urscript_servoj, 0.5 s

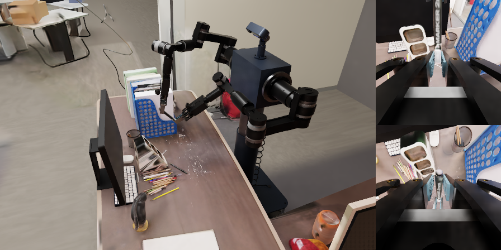R joints 17 98 -32 95 95 55, 544 -89 326, 17 2 -99, -25 -97 -6, 19. L joints 0 88 -94 139 -77 100, 462 -64 254, 73 -26 -63, -32 -95 2, 13. Camera 868 1242 1154, -28 -78 -56, -94 34 0
servoj([0.2944, 1.7045, -0.5501, 1.6656, 1.6563, 0.9535]) # right
rq_move(198) # right
servoj([-0.0076, 1.5442, -1.6354, 2.4344, -1.3381, 1.7428]) # left
rq_move(217) # left

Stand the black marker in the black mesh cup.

servoj([0.2944, 1.7045, -0.5501, 1.6643, 1.6571, 0.9509]) # right
rq_move(237) # right
servoj([-0.0022, 1.5537, -1.6306, 2.4368, -1.3424, 1.7368]) # left
rq_move(230) # left
